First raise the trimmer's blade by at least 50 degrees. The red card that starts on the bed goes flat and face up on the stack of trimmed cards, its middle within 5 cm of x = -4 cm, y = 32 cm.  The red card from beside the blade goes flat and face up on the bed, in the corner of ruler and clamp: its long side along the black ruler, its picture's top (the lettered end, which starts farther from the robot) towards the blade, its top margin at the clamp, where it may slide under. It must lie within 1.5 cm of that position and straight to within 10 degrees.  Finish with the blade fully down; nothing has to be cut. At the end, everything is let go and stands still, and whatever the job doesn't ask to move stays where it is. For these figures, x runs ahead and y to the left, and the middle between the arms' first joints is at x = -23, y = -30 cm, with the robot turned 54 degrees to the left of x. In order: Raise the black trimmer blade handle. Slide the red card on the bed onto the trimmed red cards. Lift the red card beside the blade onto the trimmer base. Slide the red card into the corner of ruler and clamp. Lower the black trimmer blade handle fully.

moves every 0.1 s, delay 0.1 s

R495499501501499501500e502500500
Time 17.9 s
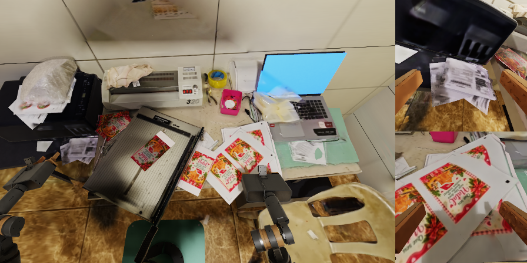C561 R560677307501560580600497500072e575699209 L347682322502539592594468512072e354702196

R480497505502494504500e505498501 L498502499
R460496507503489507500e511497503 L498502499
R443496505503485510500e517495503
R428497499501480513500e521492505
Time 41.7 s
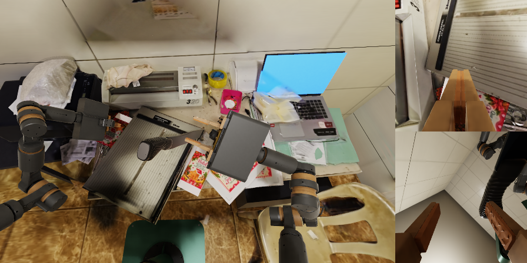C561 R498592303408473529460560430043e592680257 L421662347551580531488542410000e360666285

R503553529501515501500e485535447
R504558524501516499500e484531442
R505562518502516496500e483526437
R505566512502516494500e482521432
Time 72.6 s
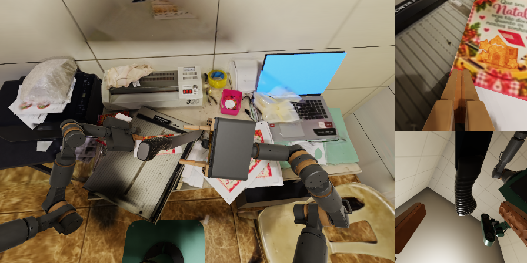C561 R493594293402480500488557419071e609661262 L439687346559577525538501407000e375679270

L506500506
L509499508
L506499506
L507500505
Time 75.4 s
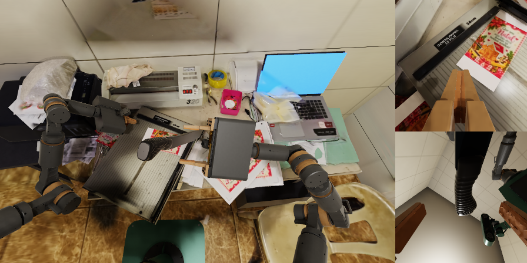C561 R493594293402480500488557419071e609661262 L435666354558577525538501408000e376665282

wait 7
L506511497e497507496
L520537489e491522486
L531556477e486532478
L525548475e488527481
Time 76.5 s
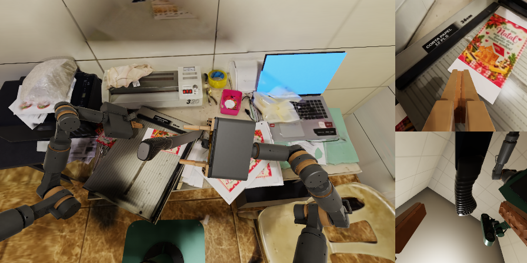C561 R493594293402480500488557419071e609661262 L444679349559577525538501408000e374670279

L510522487e495512491
L501505497
hold
hold
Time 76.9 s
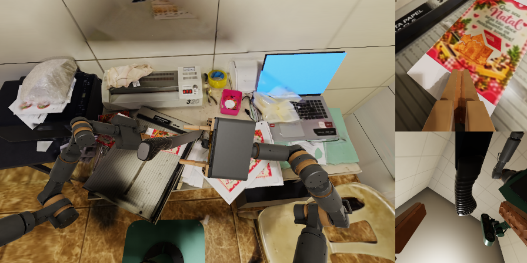C561 R493594293402480500488557419071e609661262 L447685345559577524537500407000e372675275

hold
L498500505
L497502509
L499507506
L501511502
L502509500
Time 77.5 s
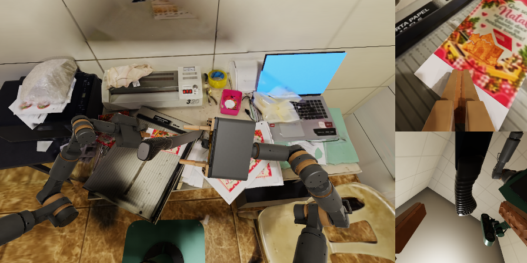C561 R493594293402480500488557419071e609661262 L447687348559577525538501407000e371675276

L502505500
L501502500
L499501500
L501501504
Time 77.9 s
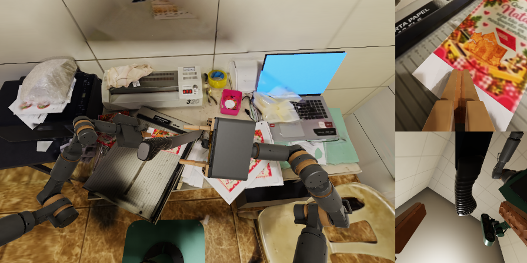C561 R493594293402480500488557419071e609661262 L447687349559576525538501408000e372675276

L504501508
L504500510
L503499510
L503500509
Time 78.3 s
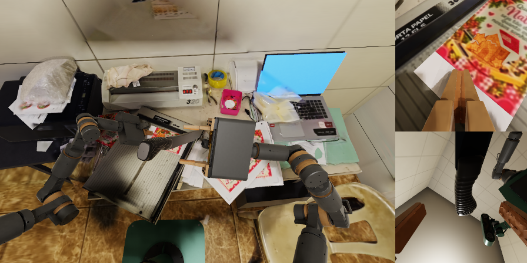C561 R493594293402480500488557419071e609661262 L449687352559577525538501407000e373672278

L504500509
L504500510
L504500510
L502500506
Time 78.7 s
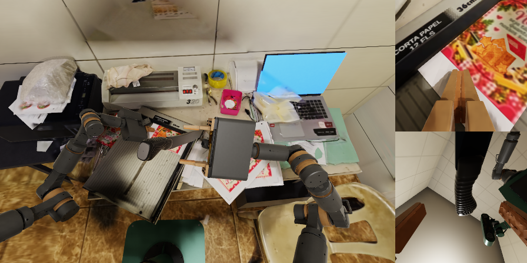C561 R493594293402480500488557419071e609661262 L451687357559577525538501407000e374669280

L500500501
L500486500
L500472500
L486465497
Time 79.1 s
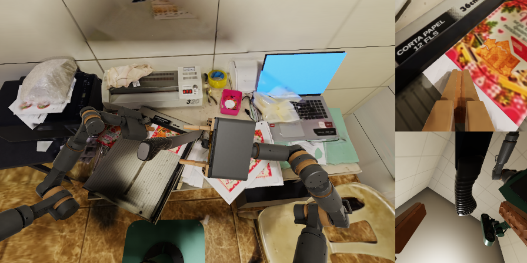C561 R493594293402480500488557419071e609661262 L450683357558578524538501408000e373667282

L471463494
L464465494
L461467494
L478482497
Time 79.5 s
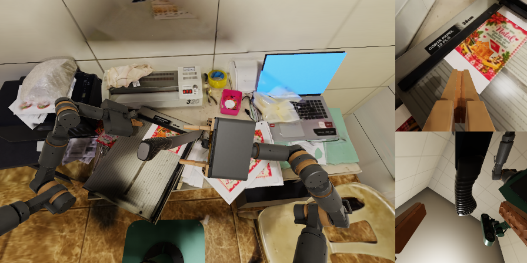C561 R493594293402480500488557419071e609661262 L436667353558578524537500407000e369665285

L496497501
hold
hold
hold
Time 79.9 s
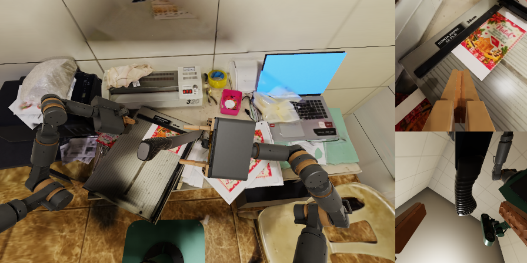C561 R493594293402480500488557419071e609661262 L434666354558578525538501408000e367664286

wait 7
R494499500
R488498500
R487498499
R487498498e489501511
R488498499e488503510
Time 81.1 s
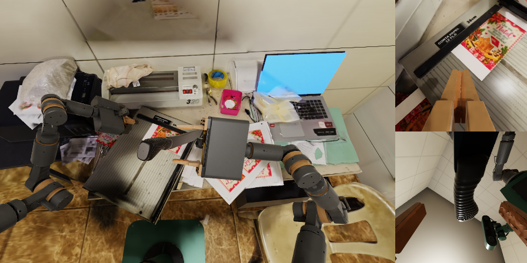C561 R488593293402480501488557419071e607660265 L434666354558578525538501408000e367664286

R488497499
R487497499
R486498499
R486498500e485503511
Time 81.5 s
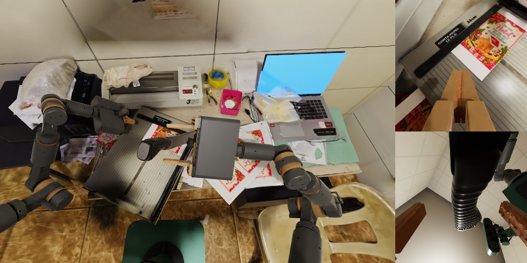C561 R482592293402480500488557419071e603660269 L434666354558578525538501408000e367664286

R488498499e483506510
R494497498501499500473
R499499499501499500473
R500500500500500500482
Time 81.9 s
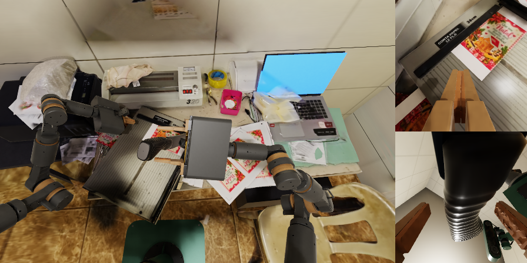C561 R479591292402480499489557419051e600661272 L434666354558578525538501408000e367664286

R500500501500500500493
hold
hold
hold
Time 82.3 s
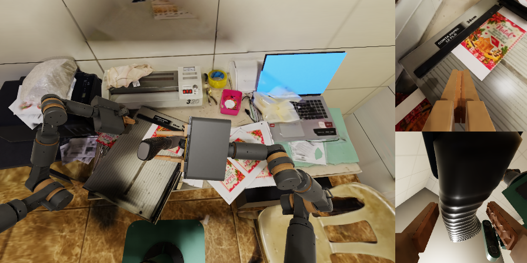C561 R479592292402480498490557419045e600661272 L434666354558578525538501408000e367664286

hold
R498504496501501500500
R496507491503501499500
R495509489503500498500
R495509490503499499500e491511498
R496509490503499499500e489514497
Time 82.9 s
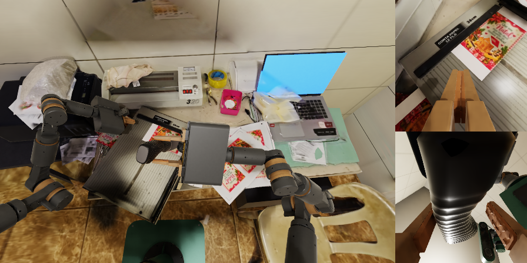C561 R477595289402482499490561422045e600662271 L434666354558578525538501408000e367664286

R496507489502500499500
R495508489502500498500
R496507493e493508498
R497507493502500499500e490512497
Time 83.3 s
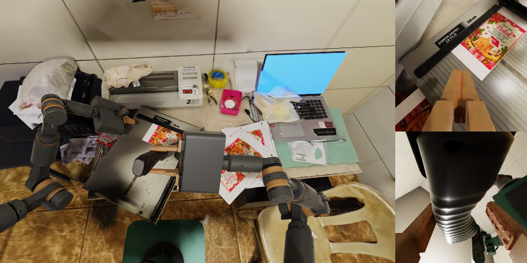C561 R475598285401484498491564424045e598665270 L434666354558578525538501408000e367664286

R496508491503500499500
R496509491503500499500
R496509490503500499500
R495510490503499498500
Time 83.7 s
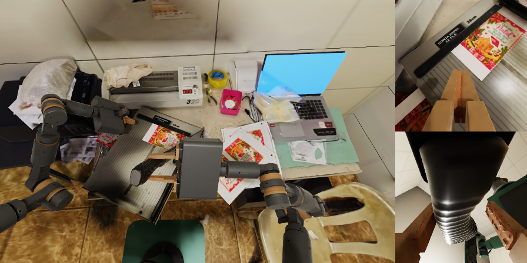C561 R474601281401485498492568427045e596668268 L434666354558578525538501408000e367664286

R495510490503499498500e494508496
R496509491503500499500e493510495
R497506493
R497507493502500499500
